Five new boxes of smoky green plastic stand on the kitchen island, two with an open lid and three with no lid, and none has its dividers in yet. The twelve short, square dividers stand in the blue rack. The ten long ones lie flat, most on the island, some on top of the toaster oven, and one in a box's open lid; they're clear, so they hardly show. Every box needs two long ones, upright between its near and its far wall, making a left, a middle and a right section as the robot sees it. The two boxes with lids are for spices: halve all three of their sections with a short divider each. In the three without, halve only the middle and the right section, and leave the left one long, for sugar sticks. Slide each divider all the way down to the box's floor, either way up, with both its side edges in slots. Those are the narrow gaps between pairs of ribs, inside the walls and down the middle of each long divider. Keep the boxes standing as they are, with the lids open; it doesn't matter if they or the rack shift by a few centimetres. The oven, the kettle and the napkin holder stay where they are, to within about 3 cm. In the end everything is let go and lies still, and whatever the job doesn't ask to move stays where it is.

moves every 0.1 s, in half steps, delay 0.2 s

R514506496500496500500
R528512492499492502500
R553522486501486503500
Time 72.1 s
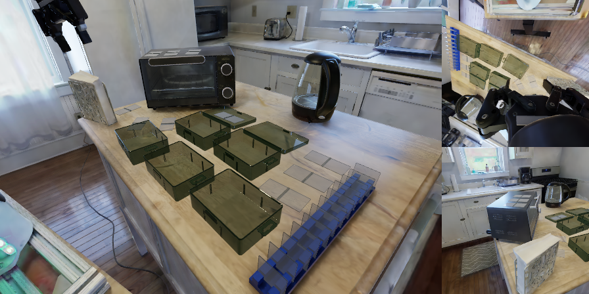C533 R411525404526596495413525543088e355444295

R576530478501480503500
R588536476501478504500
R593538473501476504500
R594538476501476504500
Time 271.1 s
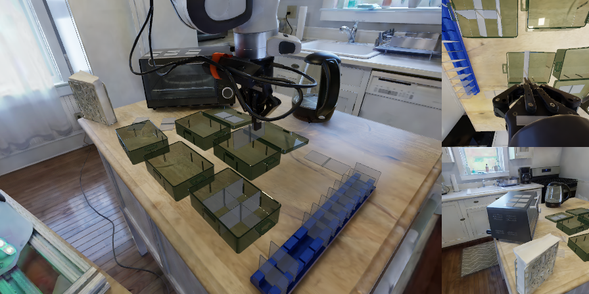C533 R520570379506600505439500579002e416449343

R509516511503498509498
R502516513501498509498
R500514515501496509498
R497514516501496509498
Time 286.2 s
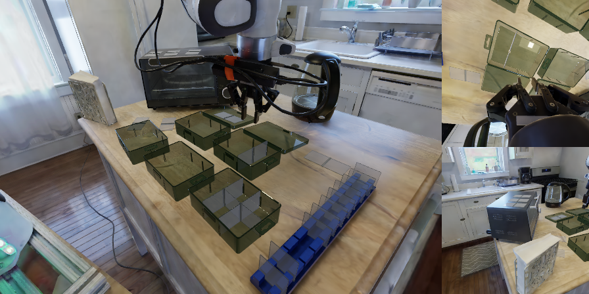C533 R516572400498599513410492544037e421453348

R472482554495444503506
R473486557495444503500
R475490557495444503508
R477490558495444503500
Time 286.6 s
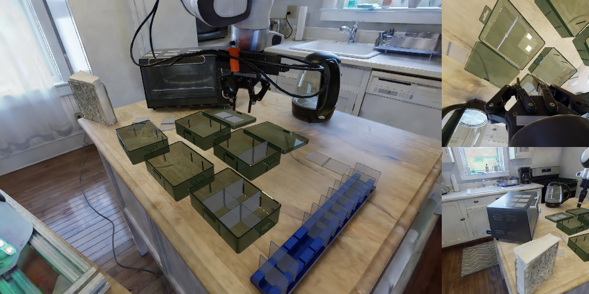C533 R511569410493599514402491517044e421453349

R478490556495444503506
R478490556495446503500
R480490557495446503506
R479490558493444502500
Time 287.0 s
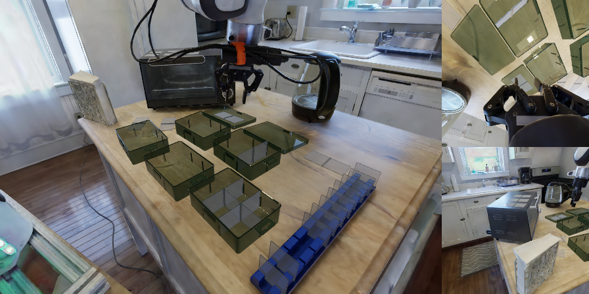C533 R507567420488598514401490488051e422455352

R481490559493444502506
R482490557493446502500
R490494539493460502500
R494494532491464501500
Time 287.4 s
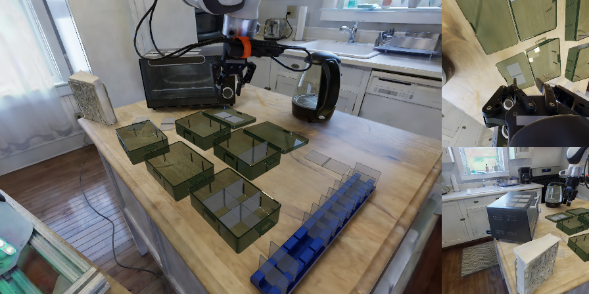C533 R503565431484598511408489462059e424458355

R496496526491466501500
R493494527491468501500
R495496522492474499500
R496496518492478499507
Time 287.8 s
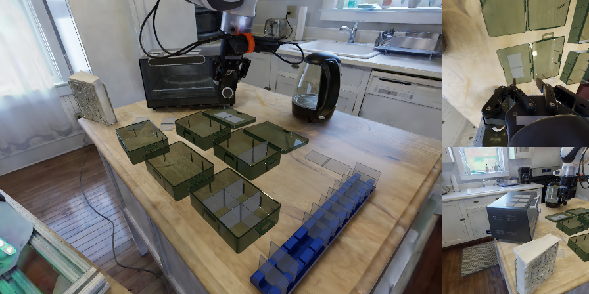C533 R501564437481598508416488446059e425462358

R498496512492480499507
R497496510490482499505
R497496510490484499500
R496496511490484499500e511518512
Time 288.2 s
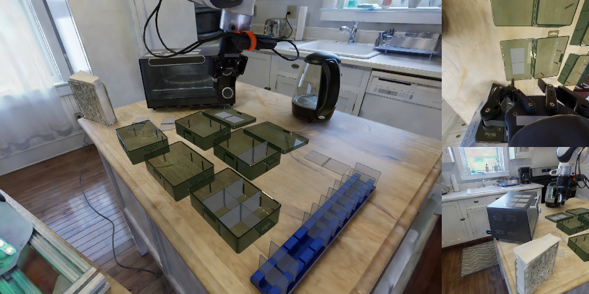C533 R500564440479598507422488438066e427464360

R496498511492484498500e511518512
R498498506492488498500
R501498496492492499500
R503498490492494499500
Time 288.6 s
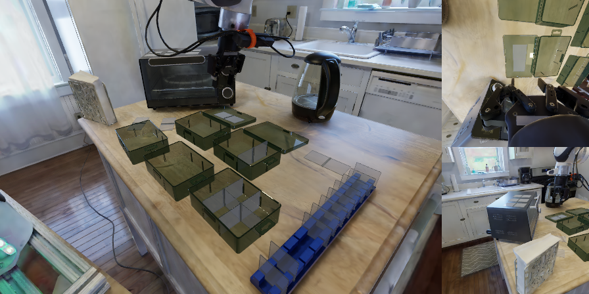C533 R498563444479598505427488433066e427466361

R506498489492496499500
R504498489492498498500
R504500489492498498500
R501500492492500498500
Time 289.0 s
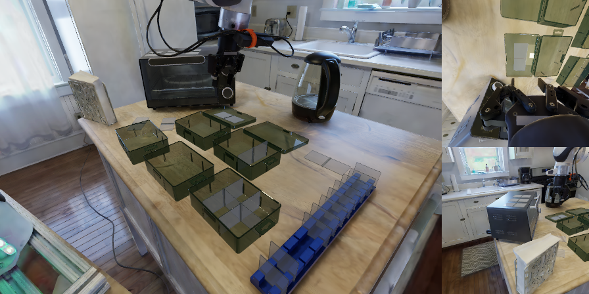C533 R499563443479598504428487432066e428466362

R499500496
hold
hold
hold
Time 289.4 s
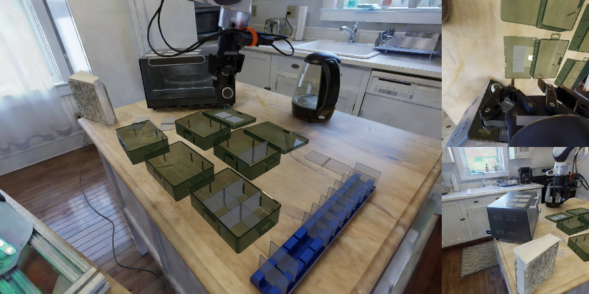C533 R499563442480598501429486431066e428467362

hold
hold
hold
hold
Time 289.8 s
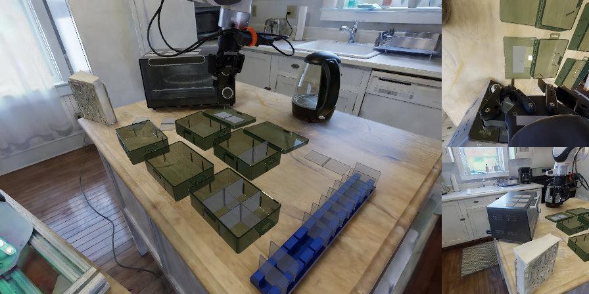C533 R499563442480598501428486432066e428467362

R504508495497500497500
R505516491494502494500
R506530489492502491500
R506544489490504491500
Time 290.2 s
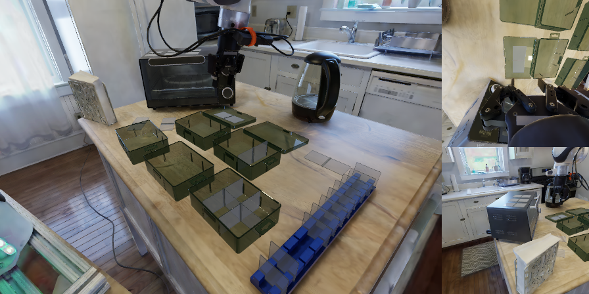C533 R499564442481598500427486433066e428467363

R507552492494502492500
R506558496497502495500
R506560496
R506560494
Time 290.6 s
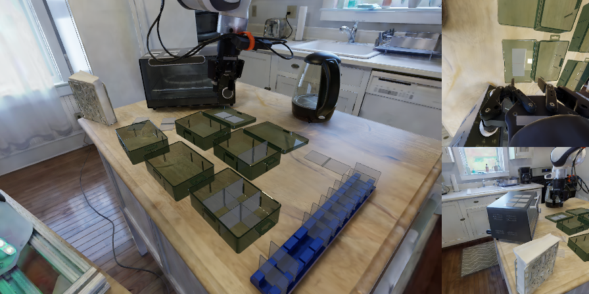C533 R499569442483598495427484434066e429469364

R506558494
R504556495
R502554494
R502550494
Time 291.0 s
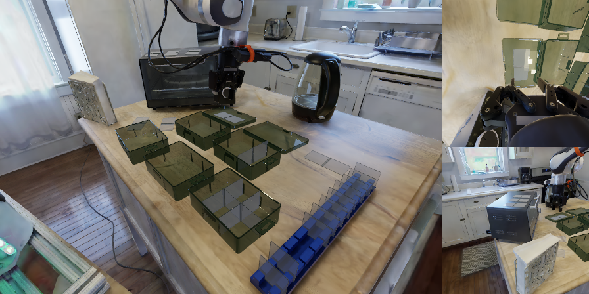C533 R499579442482598495426484435066e430472366

R502540494
R504534495
R504528495
R504526493
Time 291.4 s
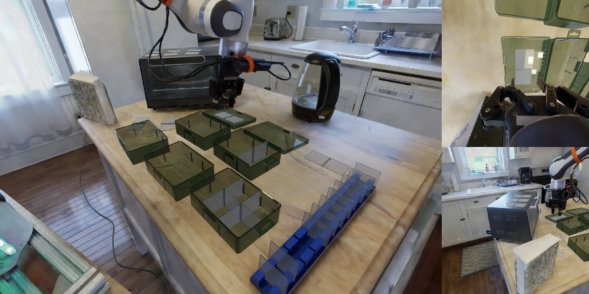C533 R499584442482598495426483435066e431474367

R504526493
R502520492
R502520492
R502520494
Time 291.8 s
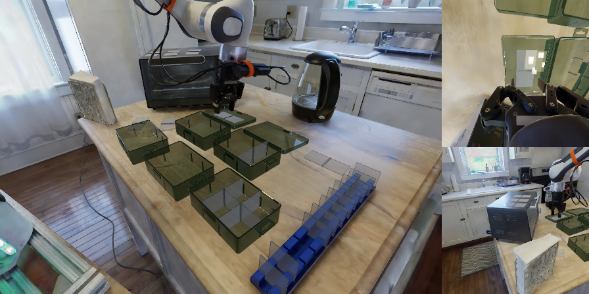C533 R499587442482598495426484435066e432476367

R502520494
R502516492
R502512492
R504508493
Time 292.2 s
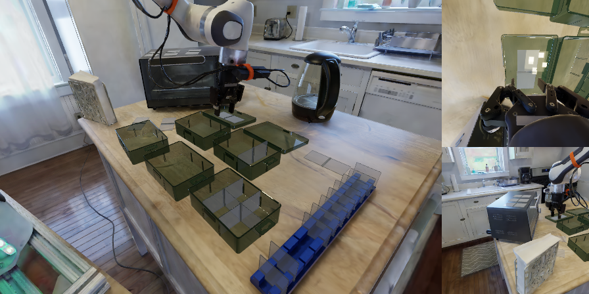C533 R499589442482598495426484435066e432477367

R504506493
R504504493
R501504492
R498500493
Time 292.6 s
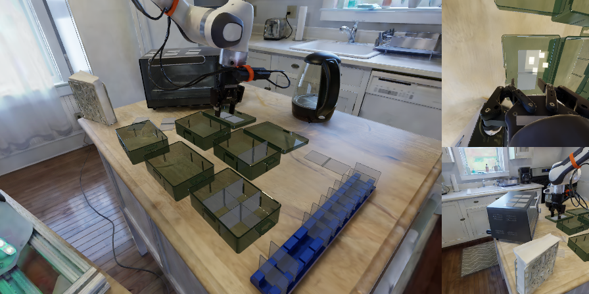C533 R500590442483599496426485435066e432477368

R496496494
R496492494
R495492496500498500474
R497494497500498500474
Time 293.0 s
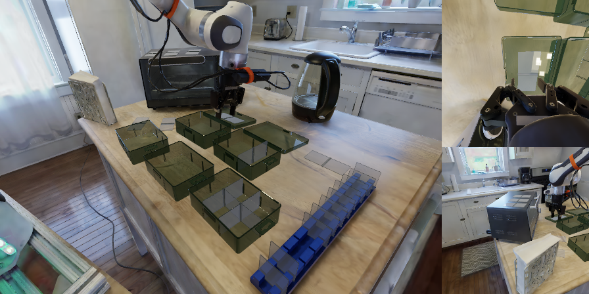C533 R500591441484599496426486435066e432476368

R498496499500498500478
R498500499500498500487
R500502500500498500491
R500502500500500500491
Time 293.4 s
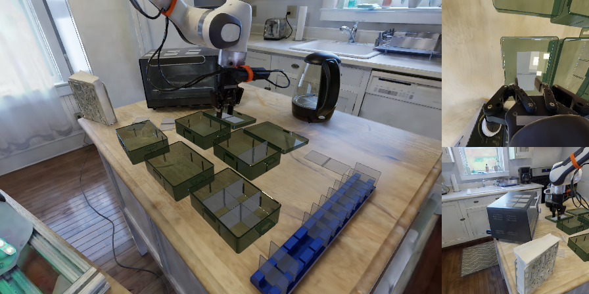C533 R500590441485599496426486435050e431475367

R502502501500500500491
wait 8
R501488503
R501474503
R499440502
R497408501
R470398490500506500490
